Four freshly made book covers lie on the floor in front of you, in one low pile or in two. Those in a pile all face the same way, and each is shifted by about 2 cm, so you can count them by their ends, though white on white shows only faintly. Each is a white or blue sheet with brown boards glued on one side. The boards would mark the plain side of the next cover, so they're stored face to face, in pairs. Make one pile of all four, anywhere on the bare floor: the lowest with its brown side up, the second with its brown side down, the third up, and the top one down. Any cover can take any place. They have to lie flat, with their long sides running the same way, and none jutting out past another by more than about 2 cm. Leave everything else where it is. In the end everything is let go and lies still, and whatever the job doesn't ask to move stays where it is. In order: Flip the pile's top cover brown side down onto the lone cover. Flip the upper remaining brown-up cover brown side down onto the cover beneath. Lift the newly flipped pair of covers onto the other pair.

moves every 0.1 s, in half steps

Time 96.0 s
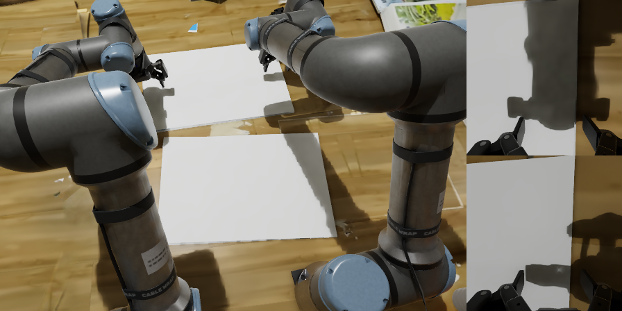C562 R541711437487599497598513517079 L437711418513599502402513482080

R486510490
R493504496
R496500499
hold
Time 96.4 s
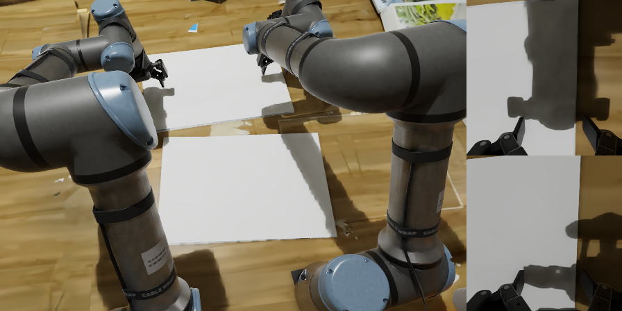C562 R540712436487599498598513517079 L437711418513599502402513482080

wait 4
R502502501 L501502498
L501504498
R502504501 L502506499
R502504501 L502508499
R502506501 L502510499
R504506501 L502510499
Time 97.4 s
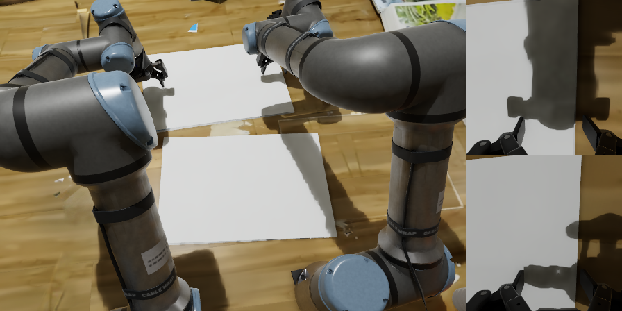C562 R540712436487599498598513517079 L437711418513599503402513482080

R504508501 L502512499
R502510501 L502512499
R502512501 L502514499
R502510499 L502512499
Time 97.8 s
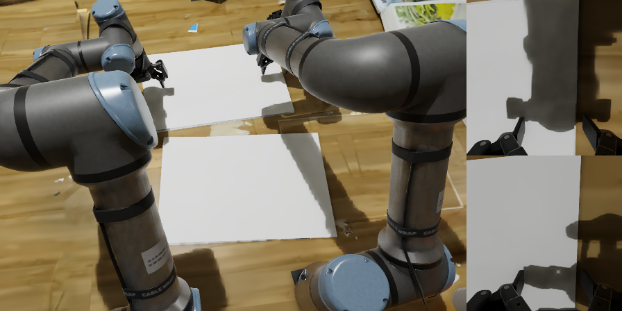C562 R540712436487599498598513517079 L437712418513599503402513482080

R502512499 L503512497
R502512499 L503512497
R502514499 L503510497
R502514499 L503512497
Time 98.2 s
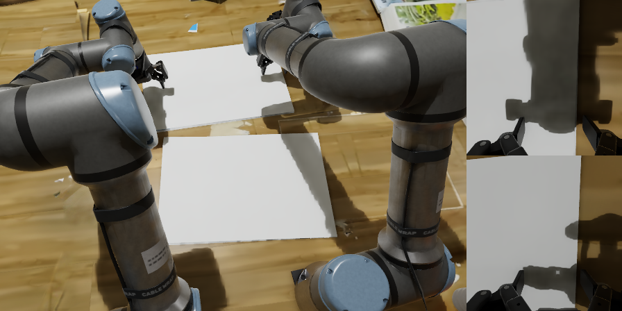C562 R540713437487599498598513517079 L437713418513599503402513482080

R501514498 L502512499
R501514498 L502512499
R501512498 L502510499
R501512498 L502508499
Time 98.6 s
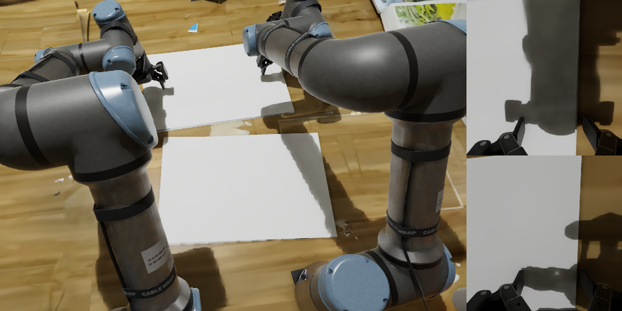C562 R540714437487599498598513517079 L437714418513599503402513482080

R501510498 L503506497
R501510498 L503506497
R501510496 L503504497
R501510496 L502504499
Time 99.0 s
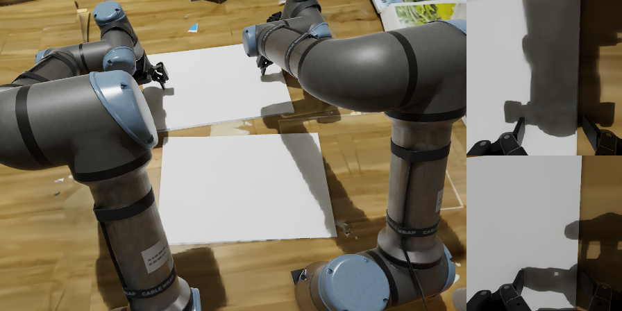C562 R540714437487599498598513517079 L437714418513599503402513482080

R501510498
R501508498
R502506501
hold
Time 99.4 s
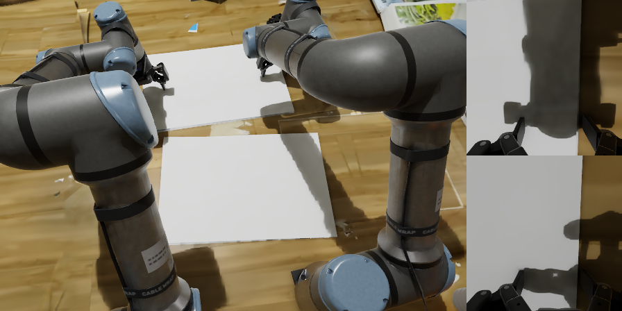C562 R540716436487599498598513517079 L437715418513599502402513482080

R500502500
hold
R500500500
hold
L500500500
hold
R500498500
R501496498
R501494498
R501492498
R501490498
R501488498
R500488500
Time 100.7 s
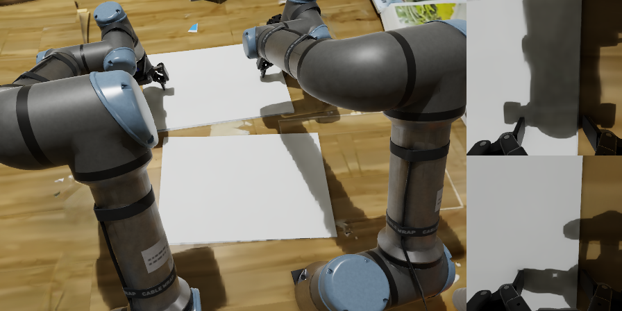C562 R540716436487599498598513517079 L437715418513599502402513482080

R499490502
R499490502
R499492502
R499492502 L500500500
R499494502
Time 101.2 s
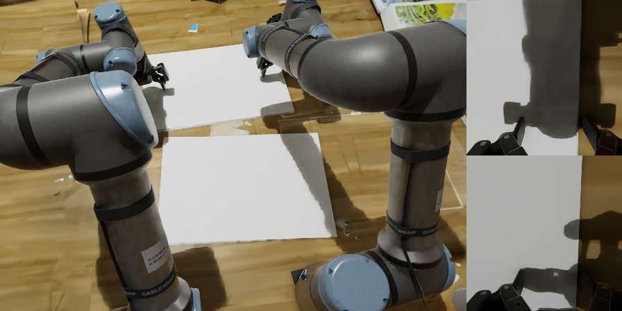C562 R540715436487599498598513517079 L437715418513599502402513482080

R499496502
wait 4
R500504500
R500510500
R500512500
R500512500
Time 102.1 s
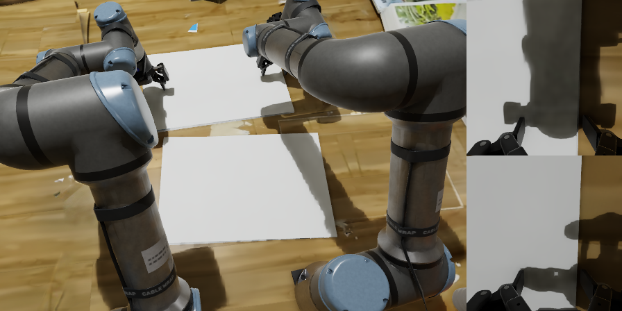C562 R540714436487599498598513517079 L437715418513599502402513482080

R500512500
R501510498
R501508498
R501508498
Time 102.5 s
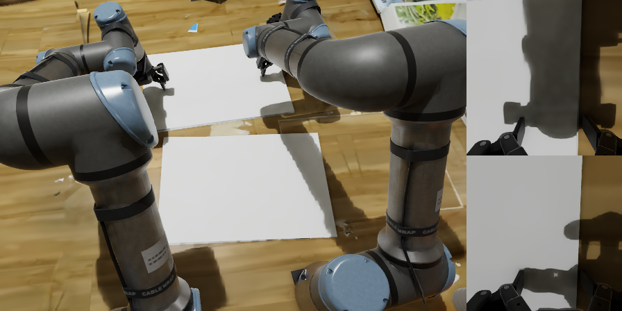C562 R540715436487599498598513517079 L437715418513599502402513482080

R501504498
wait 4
R498500499 L502500501
L504500501
R496500499 L504500501
R496500499 L506500502
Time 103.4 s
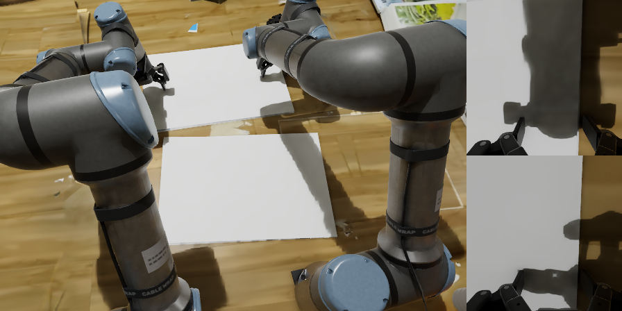C562 R540716436487599498598513517080 L438715418513599502402513482080

R494500498 L508500502
R492500498 L508500502
R492500498 L508500502
R492500498 L508500502
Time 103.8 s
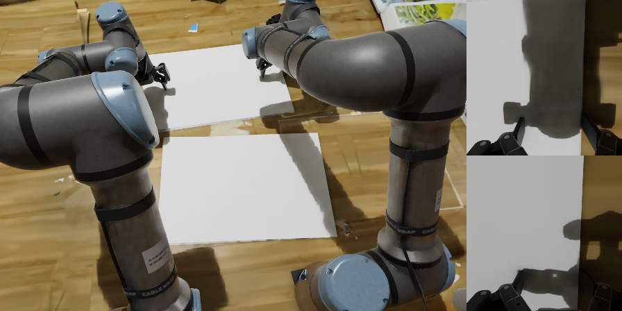C562 R540716436487599498598513517080 L438715418513599502402513482080

R492500498 L507500504
R490500497 L507500504
R490500497 L505502503
R490500497 L506502502
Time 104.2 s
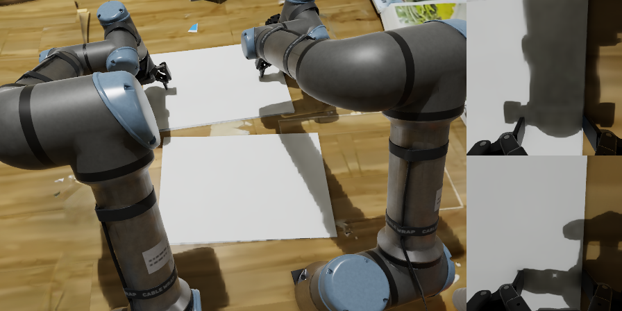C562 R539716436487599498598513517080 L439715418513599503402513482080

R500500500 L500500500
hold
R500498500
R502496501
R502494501
R502492501
R502492501
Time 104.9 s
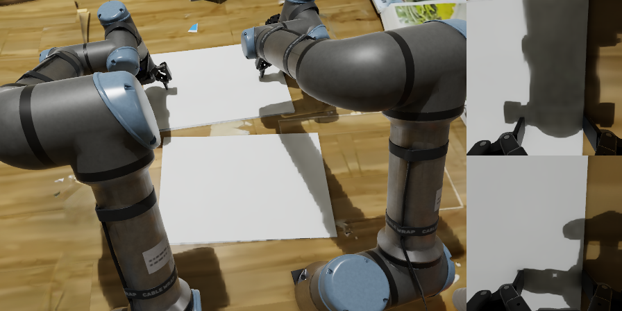C562 R539716436487599498598513517079 L440715418513599502402513482080

R502492501
R499492502 L494504498
R499492502 L494504498
R499494502 L494504498
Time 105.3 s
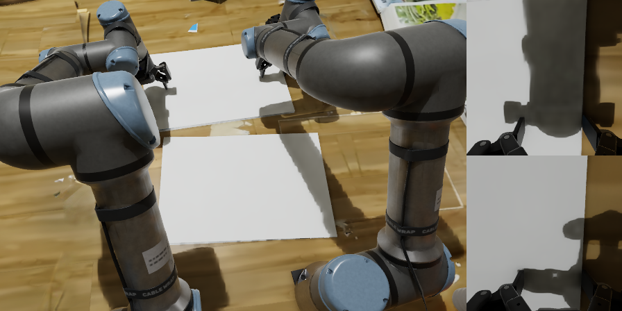C562 R539716436487599497598513517079 L439715418513599502402513483080

R499494502 L496504499
R499496502 L499504498
L501504498
hold
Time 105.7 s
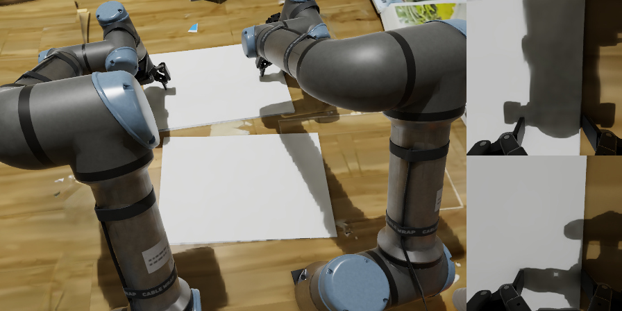C562 R539715436487599498598513517079 L439715418513599502402513482080

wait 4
R501506498
R501506498
R501506498
R501506498
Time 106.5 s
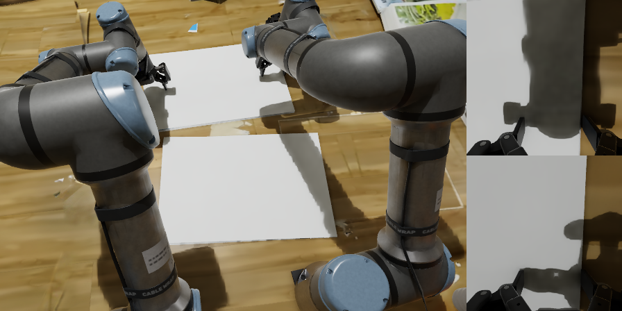C562 R539715436487599498598513517079 L439715418513599502402513482080

R501506498
R501506498
R501504498
R501504498
hold
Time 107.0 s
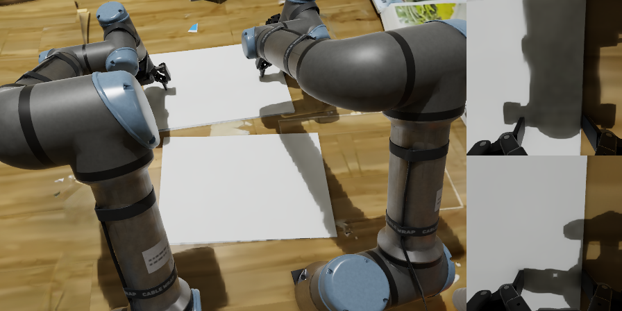C562 R539716436487599498598513517079 L439715418513599502402513482080

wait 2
R498498499
R496498501 L502500501
R494498500 L504500501
R494498500 L504500501
R492498500 L506500502
R492498498 L506500502
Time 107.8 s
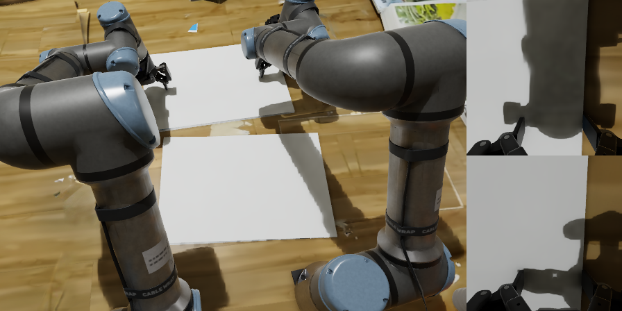C562 R539716436487599498598513517079 L439715418513599502402513482080

R492498498 L506500502
R494498498 L506500502
R494498498 L504500501
R494498498 L504500501
R494498498
R494498498
R494498498
R494498498
R494498498
R494496498 L504496501
R494492498 L504494501
R495478497 L504480499
R495464495 L505466497
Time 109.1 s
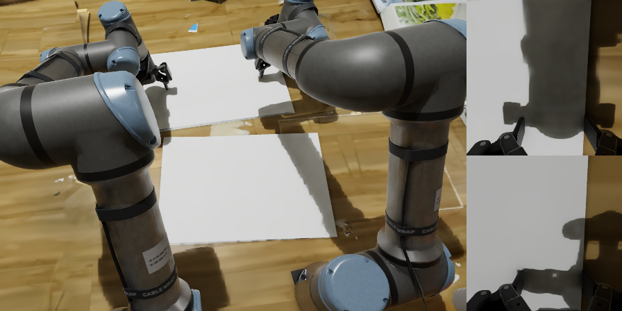C562 R539716436487599498598513517080 L440715418513599502402513482080

R504440462 L511442468500502500500
R510420430500502500500 L518422441
R521406392 L527406406500506500500
R528396365500504500500 L534400381500506500500
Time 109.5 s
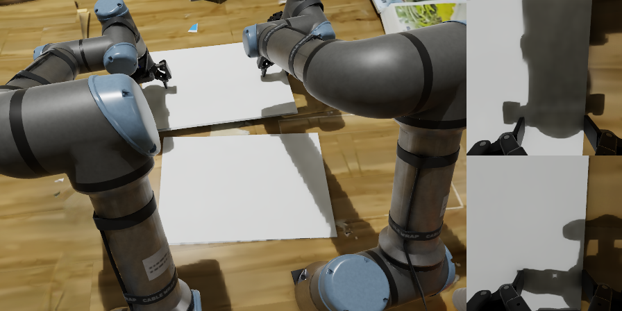C562 R540708429487599498598513516080 L441707412512599502402513483080

R522416388 L529420400
R524414378 L531418392501506498500
R527412370500504500500 L533416387501506498500
R530406357500506500500 L536408375501506498500
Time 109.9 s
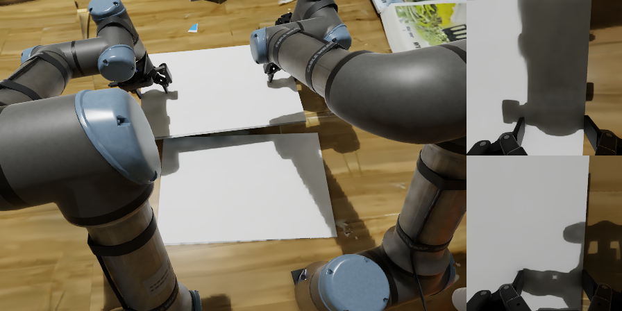C562 R544697414488599498598513515080 L444696399513599502402513485080

R531400347499506502500 L538402367501506498500
R524422380 L530424394
R517450405 L524452417
R511478428 L519480439
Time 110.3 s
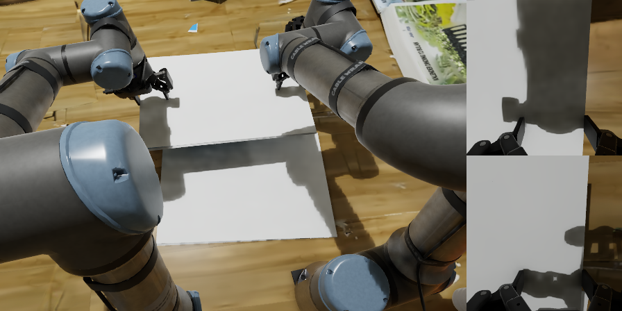C562 R548688399488599498598513512080 L448687386513599501402513487080

R507496442 L515498450
R505506450502502501500 L514508456500504500500
R506510454 L513514458
R506512454 L513516458
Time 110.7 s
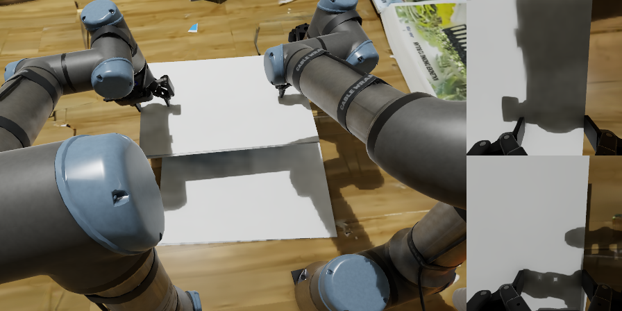C562 R549689392488599498599513512080 L449688381513599501402513488080

R506514456 L515516459
R505512460 L514514464
R505512460 L512514464
R505512460499502502500 L512514464
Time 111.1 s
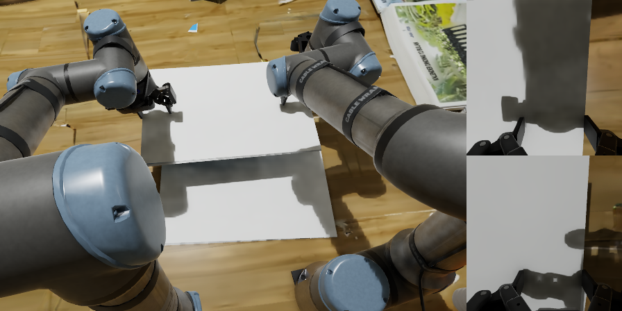C562 R551691387488599498599512511080 L451690376513599501401513488080

R505512458 L512516462
R505514458 L512516462501504498500
R506514456 L513518460
R506514456 L513518460
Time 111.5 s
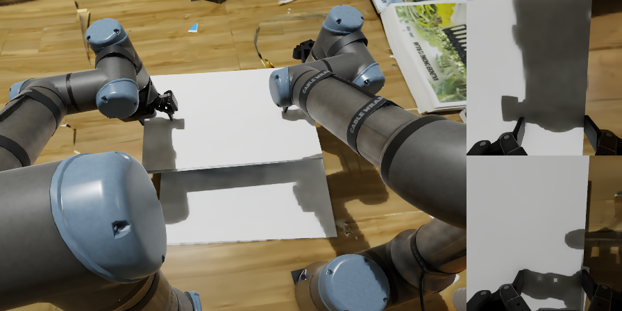C562 R552693382488599498599512510080 L452692372513599501401513489080

R506514456 L513518460
R503512459 L512514464
R503512459502502501500 L511514466
R503512459 L512514464
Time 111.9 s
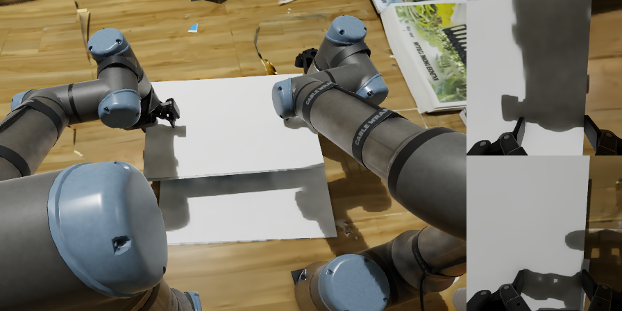C562 R553695377488599498599512510080 L453694367513599501401513490080

R505512460 L512516464500502500500
R505514458 L512518462
R505514458 L513518460
R506514456501502502500 L513518460
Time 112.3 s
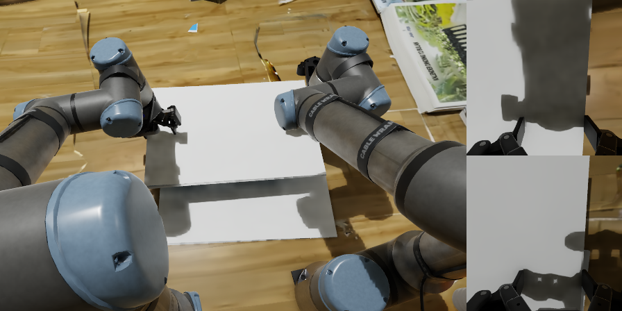C562 R554697372488599498599512509080 L454696363513599501401513490080

R506514456 L513518460502504501500
R504512462 L512516464
R504512462 L512516464
R505514460 L512516464
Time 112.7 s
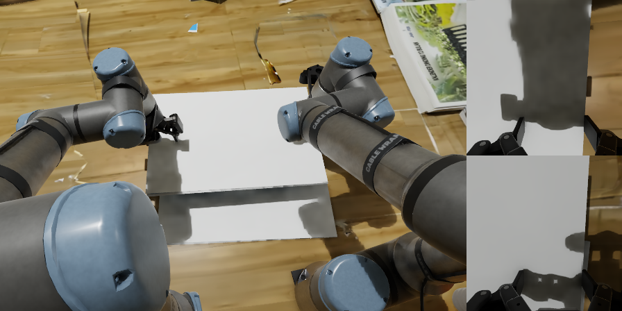C562 R555699367488599499599512508080 L455698359513599501401513491080

R505514458 L512516462
R505514458499502502500 L513516460
R506514456 L513516460
R506514456 L513516460501502498500
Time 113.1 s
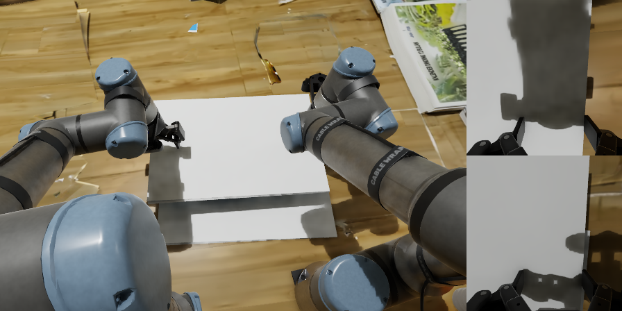C562 R557701362488599499599513508080 L456700354512599501401513492080

R504514455 L513518460
R504514462 L512516464
R504514462 L512516464
R504514462502502501500 L512516464500502500500
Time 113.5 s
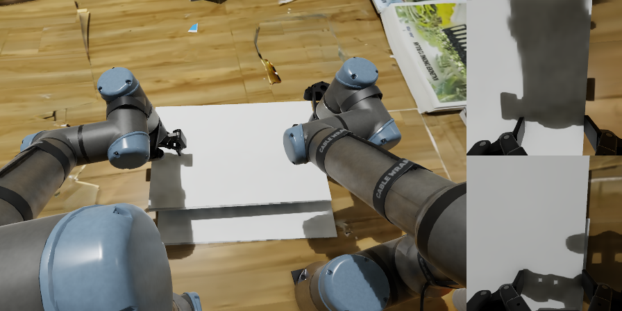C562 R558703357488599498599513507080 L458702350513599501401513493080

R505514460 L512516464
R505514458 L512516462
R506514456 L513518460500504500500
R506514456 L513518460
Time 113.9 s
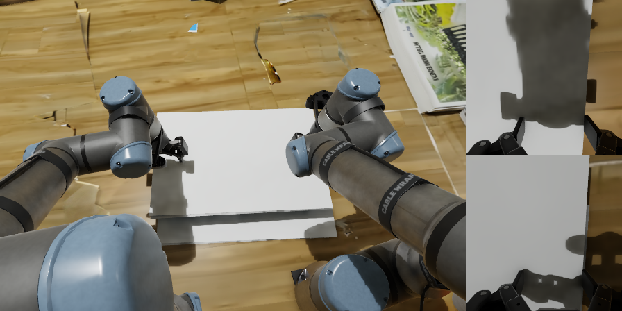C562 R559705352488599499599512506080 L459704346512599501401512493080

R505514458499502502500 L513518460
R504514462 L512516464
R504512464 L511514466
R503512466 L510514470
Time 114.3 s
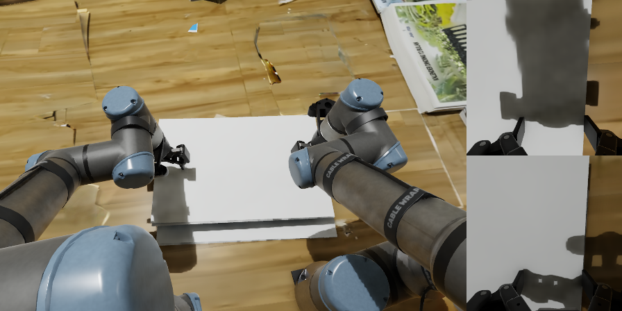C562 R560707347488599499599512506080 L460706341512599500401512494080

R502510469 L510512472
R501510471 L509512473
R501508473 L509510475
R500506477 L508510477
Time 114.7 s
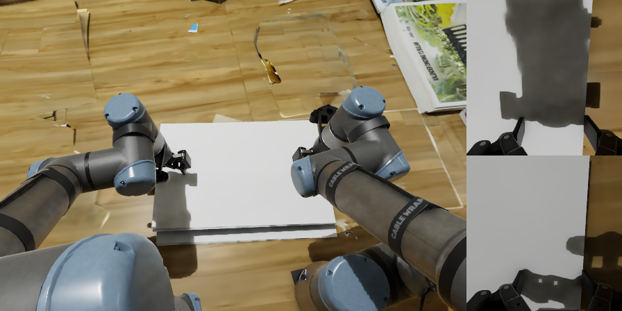C562 R561709343488599498599512505080 L461708338512599500401512494080

R499506479 L508508479501502498500
R499504481501502502500 L507508481
R498504483 L507508483
R500504485 L506506485
